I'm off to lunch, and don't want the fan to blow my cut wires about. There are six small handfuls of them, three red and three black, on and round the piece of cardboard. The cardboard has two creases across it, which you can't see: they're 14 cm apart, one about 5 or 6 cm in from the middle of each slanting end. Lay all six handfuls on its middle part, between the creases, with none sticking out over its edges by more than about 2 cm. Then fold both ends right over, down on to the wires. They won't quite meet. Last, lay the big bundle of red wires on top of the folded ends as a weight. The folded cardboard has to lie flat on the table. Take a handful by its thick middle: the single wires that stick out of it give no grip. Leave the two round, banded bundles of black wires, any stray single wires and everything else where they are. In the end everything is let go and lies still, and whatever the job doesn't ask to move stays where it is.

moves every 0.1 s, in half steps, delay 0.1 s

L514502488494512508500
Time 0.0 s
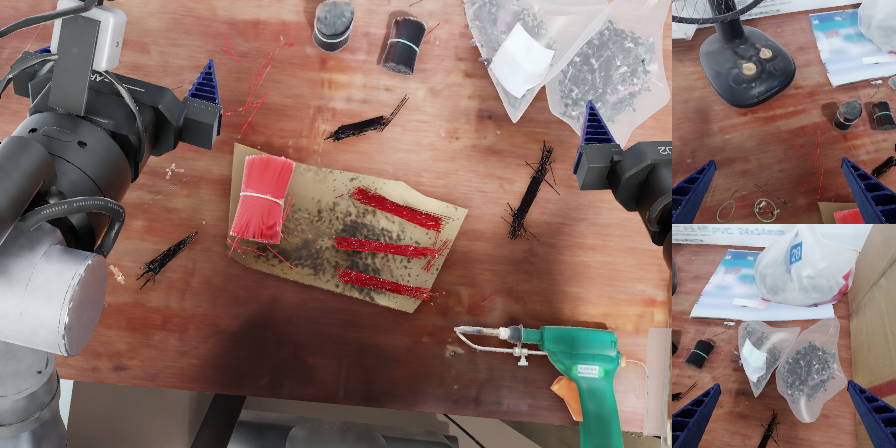C584 R577665294496559581600500505104e576660189 L467668304520560578597501474103e444660201

L529504477488526513500
L553504461481544523500e429472560
L565508451475556531500e423460585
L571510443473564534500
L574508442471566536500
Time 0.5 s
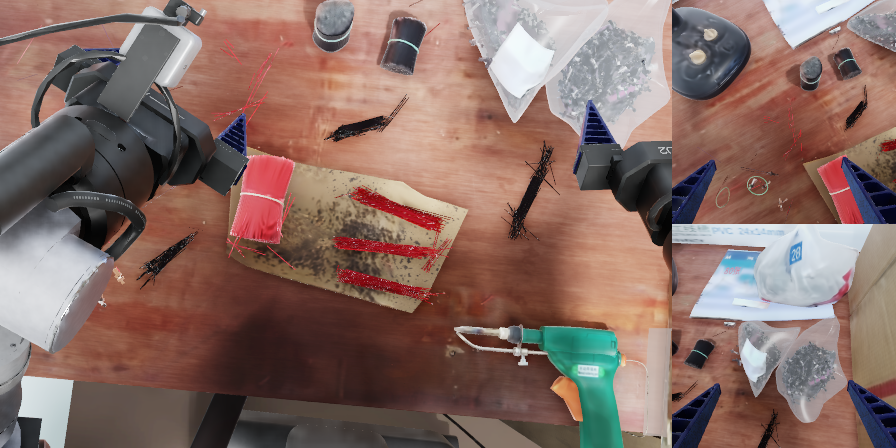C584 R577665294496559581600500505104e576660189 L477670295531576557581511442103e433654214

L572508441471566536500e476426621
L574508442471566536500e468396630
L563512444472562539500
L564510445473562537500
L550508458478550531500e550420581
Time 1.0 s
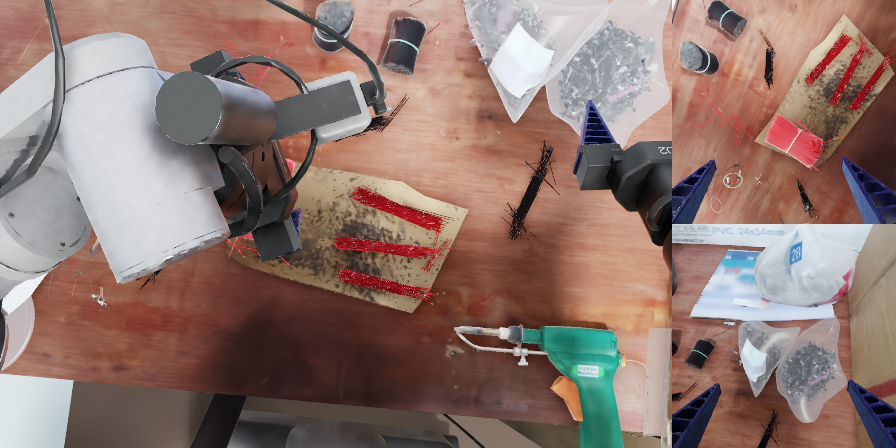C584 R577665294496559581600500505104e576660189 L495672280527594519536508407103e430637241

L534508470484538523500e548438557
L515506486492520511500
L505502496499504504500
hold
hold
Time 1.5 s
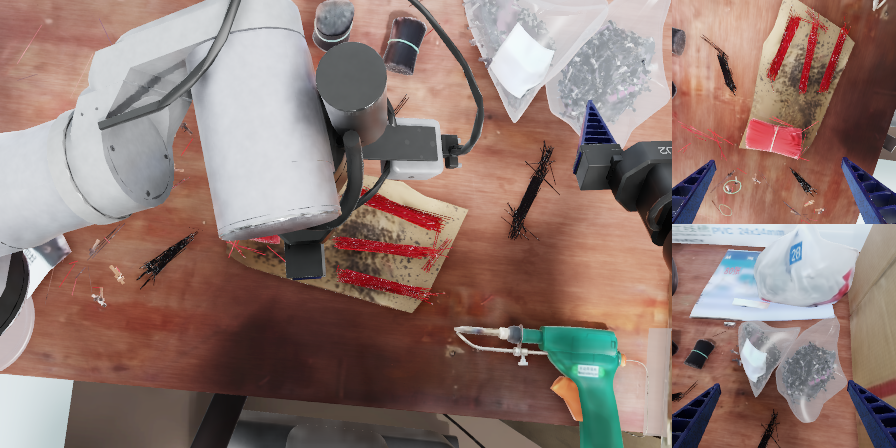C584 R577665294496559581600500505104e576660189 L503673274515599501509500400103e439625253

hold
hold
hold
hold
hold
L512518494499504502460
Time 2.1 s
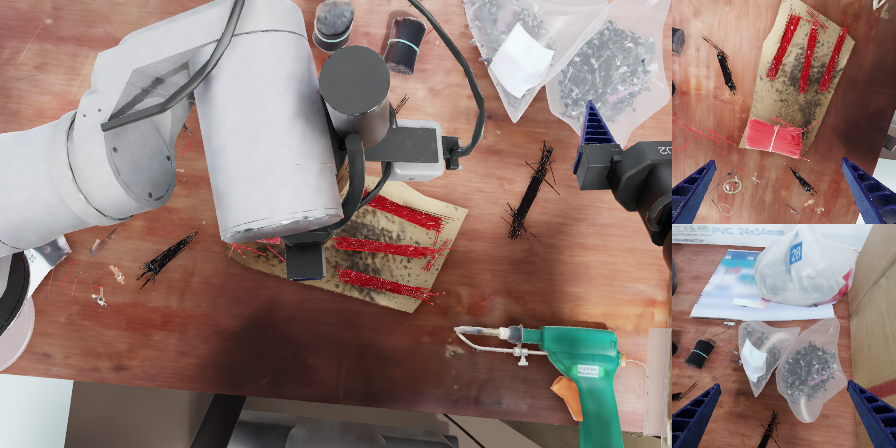C584 R577665294496559581600500505104e576660189 L503673273514599501508500400103e439625253

L521534488499506502460
L537562480498510503460e519502504
L549580474499514504461e529502504
L555594468501516506474
L559600466499516504489
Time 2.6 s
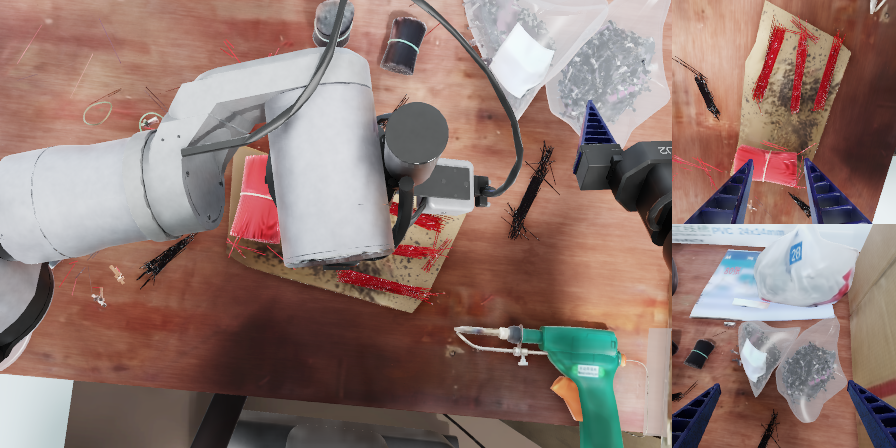C584 R577665294496559581600500505104e576660189 L512687269512599501500501400038e445627253

L551600468498514506500
L544596473498512506500e553522489
L525578483498508503500e533514492
L505558496
L499530502
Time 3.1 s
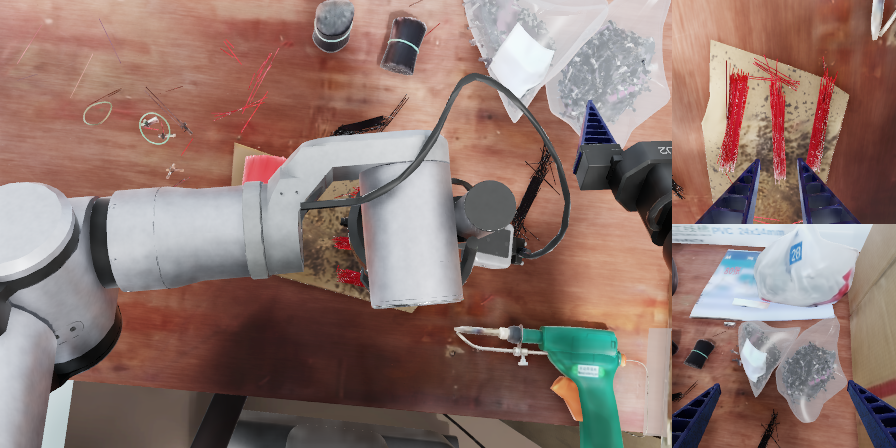C584 R577665294496559581600500505104e576660189 L523709263509600499489500401032e457633250

L500512497
hold
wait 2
L500506500
L501512498
L501514498
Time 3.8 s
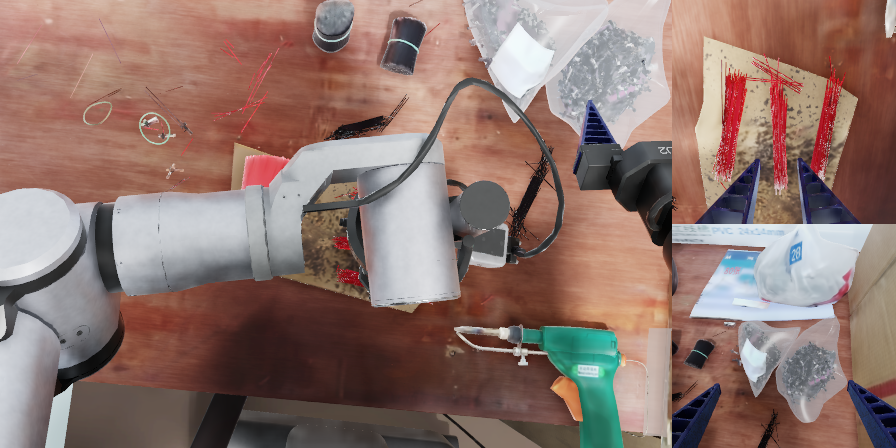C584 R577665294496559581600500505104e576660189 L523712263509600499489500401032e457634249

L503514500
L502514501
L501514498
L501514498
L501512498
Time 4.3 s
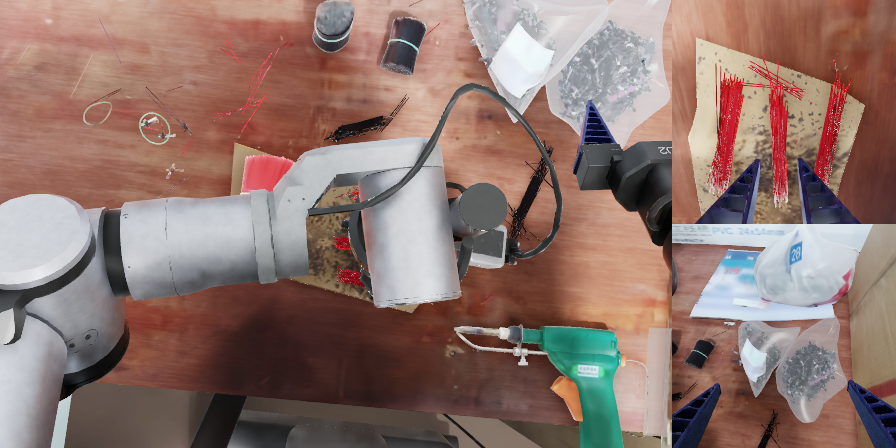C584 R577665294496559581600500505104e576660189 L524715263509600499489500401032e458635249

L500510500
L500510500
L500508500
L498508499
L498508499
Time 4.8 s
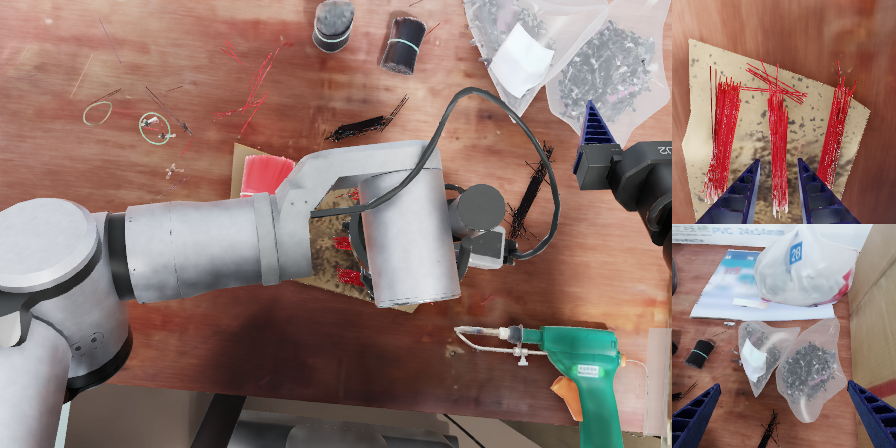C584 R577665294496559581600500505104e576660189 L524718263509600499489500401032e459636248

L498508499e501494506
L500506500e501492506
L499506502
L500500500
hold
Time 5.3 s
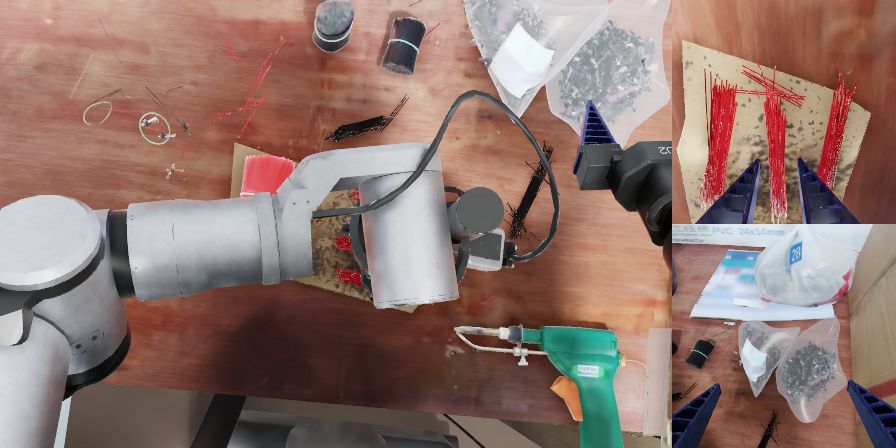C584 R577665294496559581600500505104e576660189 L524719263509600499489500401032e459635248

L500498500
L498498499
hold
hold
hold
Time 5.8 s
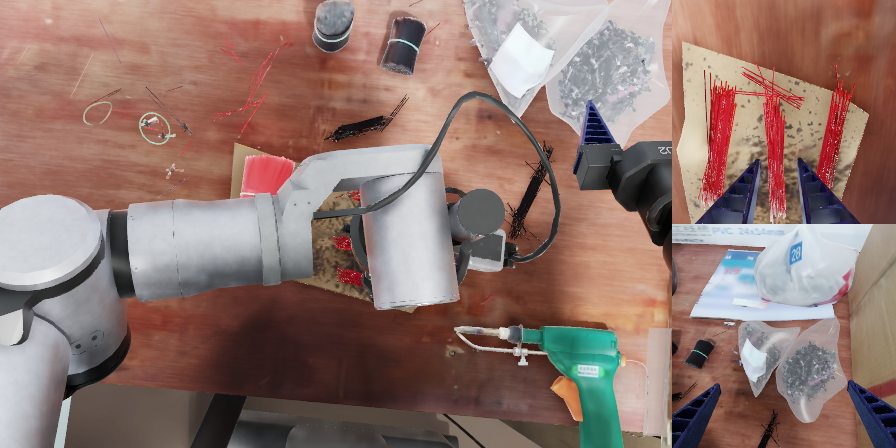C584 R577665294496559581600500505104e576660189 L524719262509600499489500401032e459635249

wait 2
L500498500500500500468
L500496500500500500468
L500474500500500500482
L500452500
L491442509501472498500
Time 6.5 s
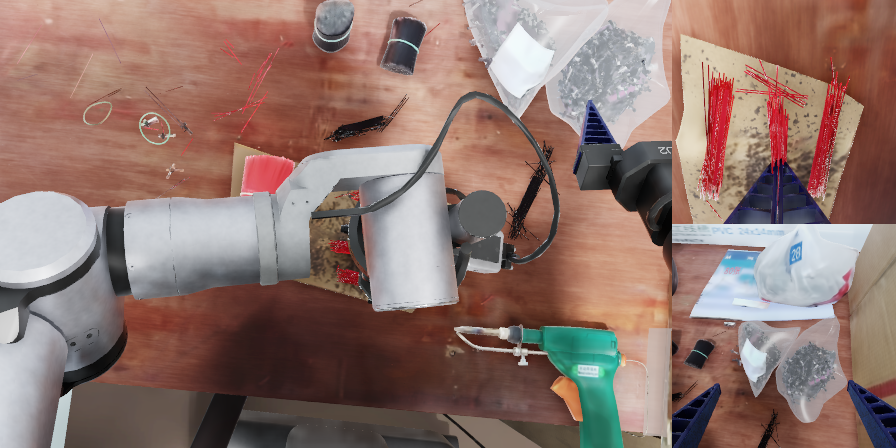C584 R577665294496559581600500505104e576660189 L523716262507600498489499401004e458635249

L481442516501444496500
L471464516500430497497
L467484515501424498497
L463494513501422498497
L465494514500422497497
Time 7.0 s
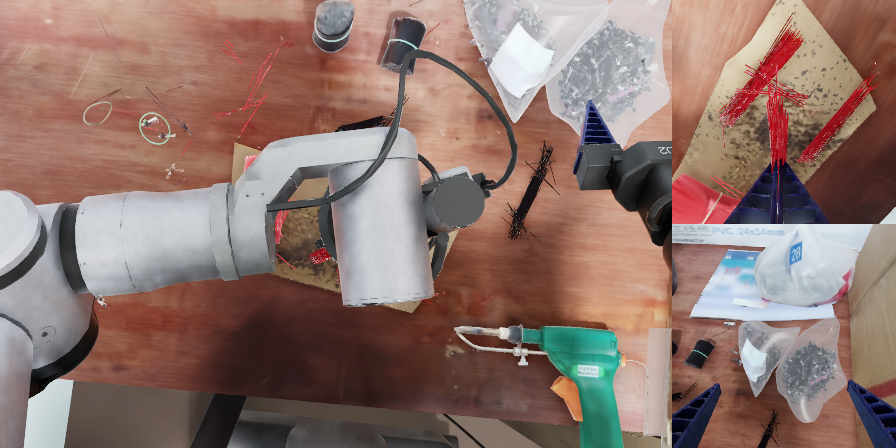C584 R577665294496559581600500505104e576660189 L515708265507600504544500410004e451635249

L464496516500422497497
L463500517501422498497
L465514514501426498497e474506488
L468526514500428497497e477506488
L477540508500458500497
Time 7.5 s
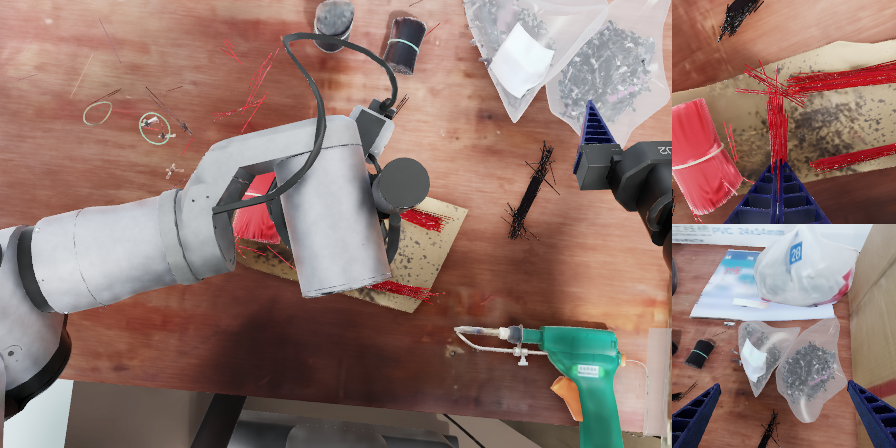C584 R577665294496559581600500505104e576660189 L506709269503600508592500461004e444638245

L492550501498484499497
L500530500
L498512496
hold
hold
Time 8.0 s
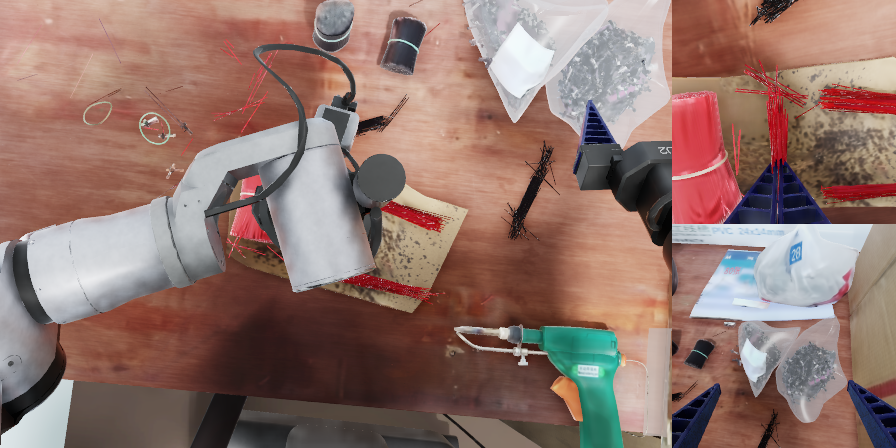C584 R577665294496559581600500505104e576660189 L503716269502600508597500474004e443640242

L504480501500504500529
L504460501500504500529
L517452507502530497520
L531456512505554494500
L539472514504566491500
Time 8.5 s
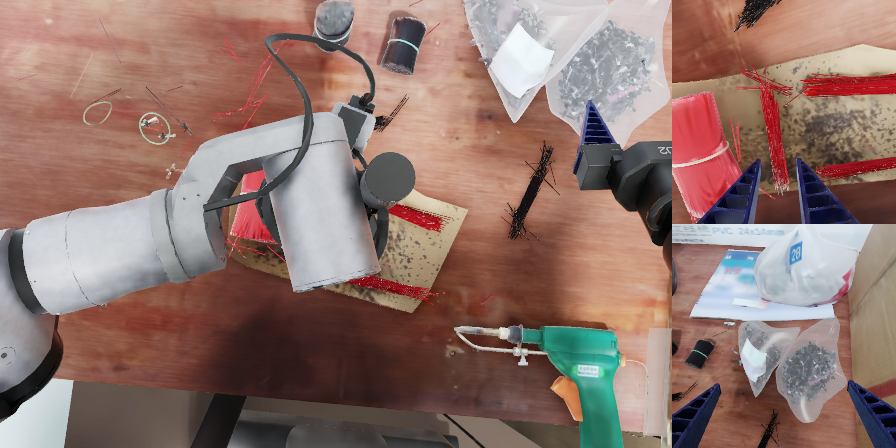C584 R577665294496559581600500505104e576660189 L505709269504600508591499459031e443638245

L539490508504570491500e504472522
L535498510506570492500
L535500510505572494500
L536500509505570494500
L537500510505570494500
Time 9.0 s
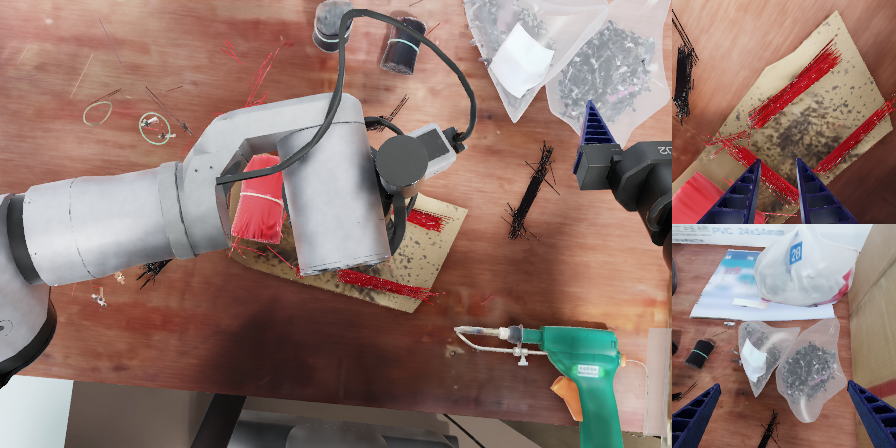C584 R577665294496559581600500505104e576660189 L515707272517598505545496411031e445632250

L539502508503572492500
L537502510503570492500
L535508510505566494500e534500505
L533510509505562494500e538502503
L525518506501540496500
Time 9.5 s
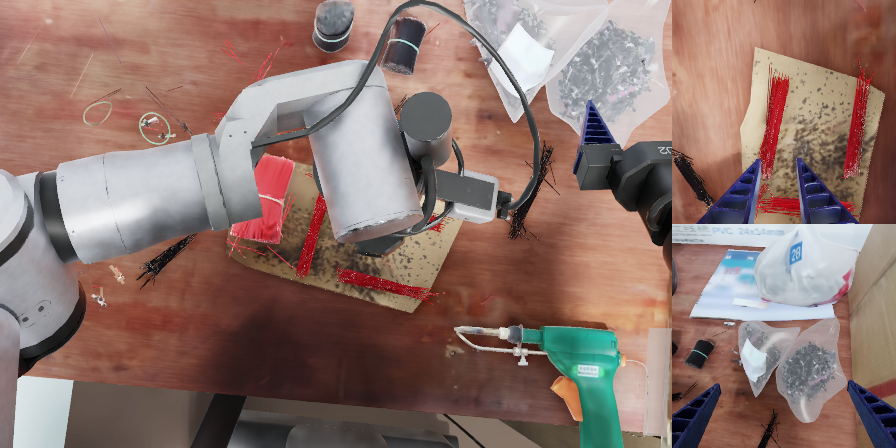C584 R577665294496559581600500505104e576660189 L525709273523597494480499402031e451629253

L517524510501522496500
L508518503500510497500
L500506500
hold
hold
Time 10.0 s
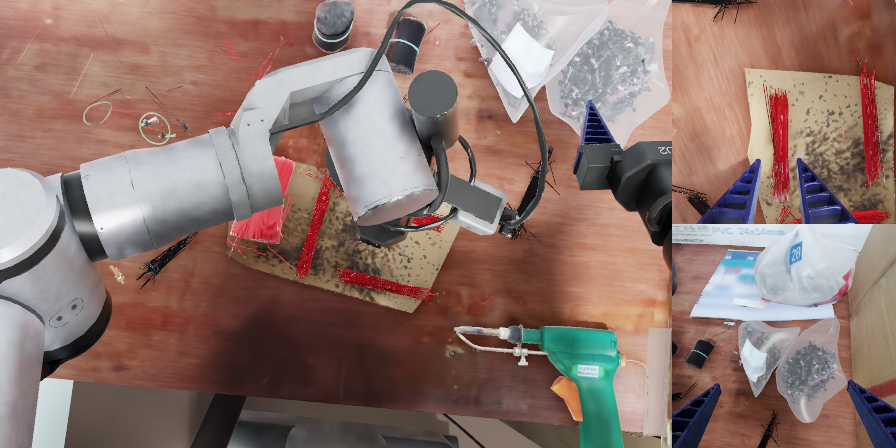C584 R577665294496559581600500505104e576660189 L528712274524597491465500406031e456630252

L498514499
L498528499
L497534498
L498532499
L498518499
L498506499
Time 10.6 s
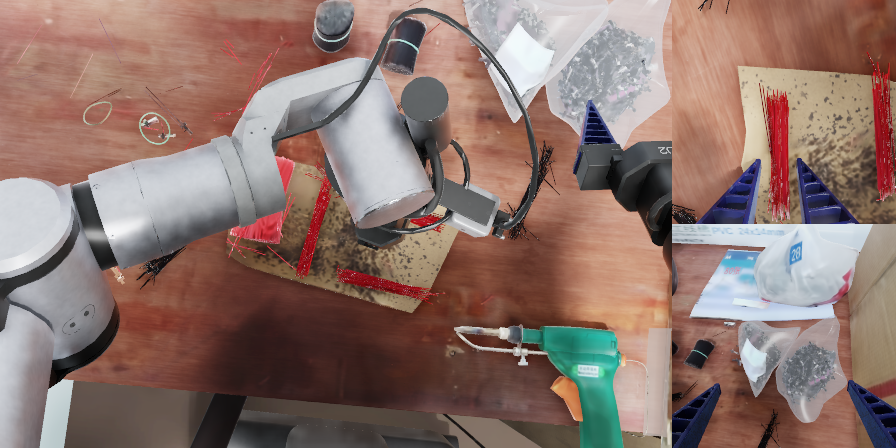C584 R577665294496559581600500505104e576660189 L528718274525596491465500406031e457632251

hold
hold
L500502500500500500469
L500502500500500500469
L500500500500500500482
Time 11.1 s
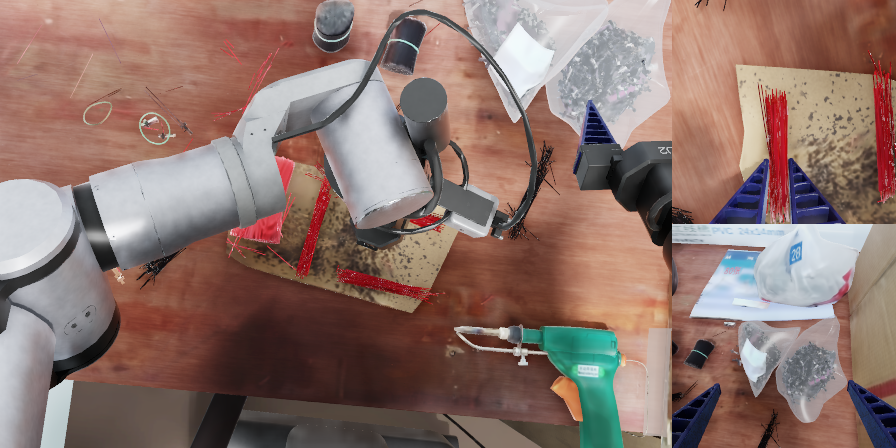C584 R577665294496559581600500505104e576660189 L527718274525596491465500406018e457632251

hold
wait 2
L500480500499496502497
L497460500499492502497
L496456502500468503497
L493462503500444503497
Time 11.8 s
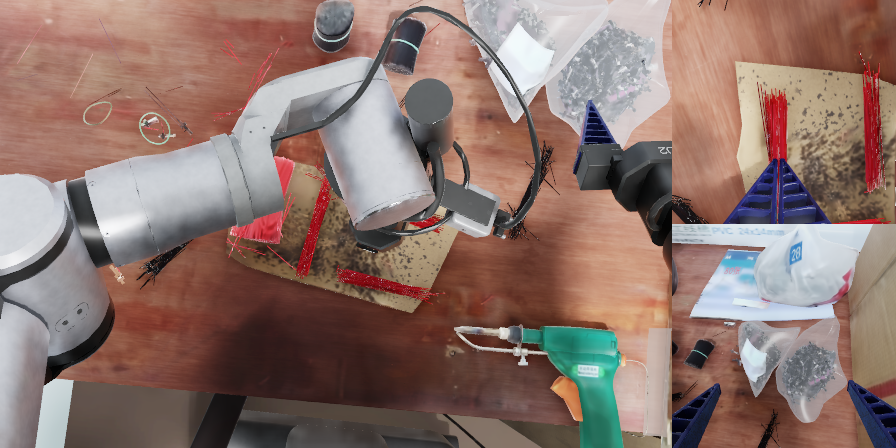C584 R577665294496559581600500505104e576660189 L526714273523597492472499404004e455631251

L490474497499434502497
L487482498498428503497
L488488496498428503497
L490490497498428503497e496530478
L488494496498428503497e502534474
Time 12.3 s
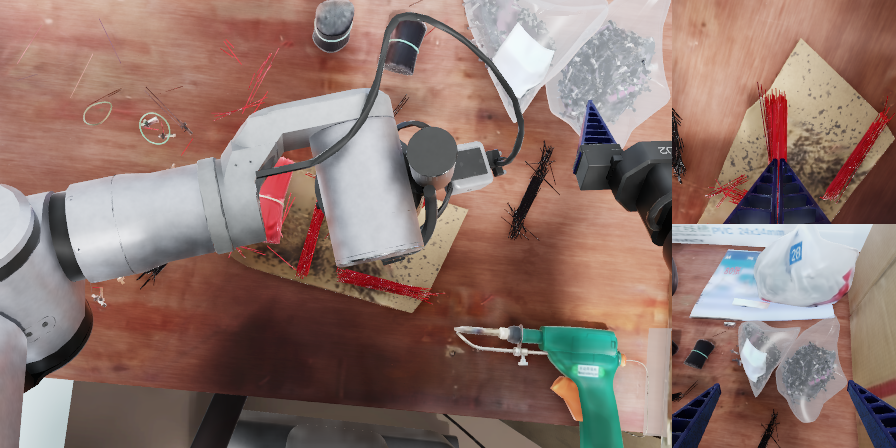C584 R577665294496559581600500505104e576660189 L523710273520598504528498404004e451633250

L489496495496426502497
L486498495498426503497
L487500498498428503497
L488508496498432503497
L487514498498434503497
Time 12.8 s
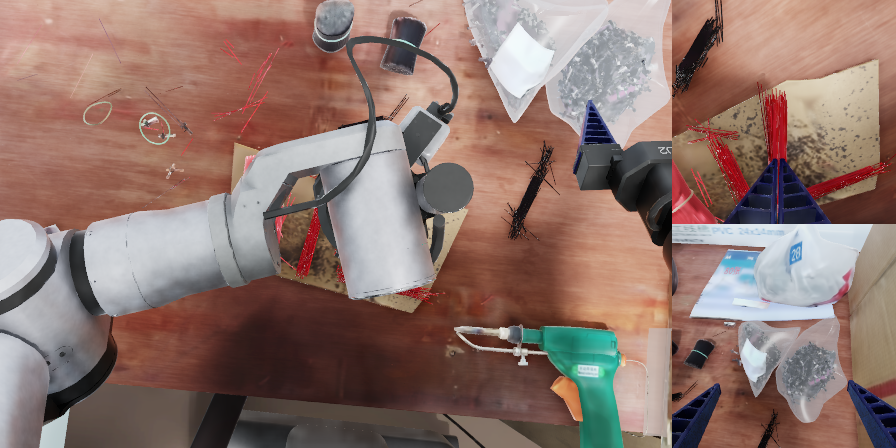C584 R577665294496559581600500505104e576660189 L519711271509599512583499444004e453640245

L491526499499458502497
L496534502500480500497e503500500
L499522502500490500497e500494507
L496506502
hold
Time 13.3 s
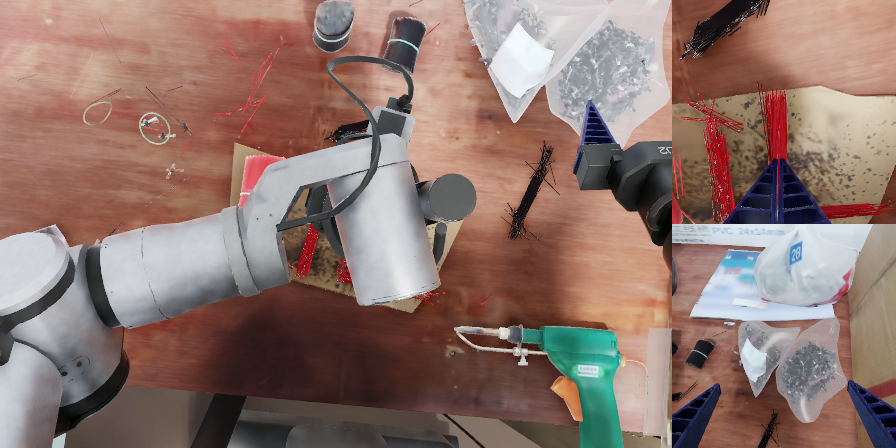C584 R577665294496559581600500505104e576660189 L517717271504599514596500474004e455642242

hold
hold
L498478499500504500525
L500456497499508502525
L508450489500536500517
L514456481498560499500
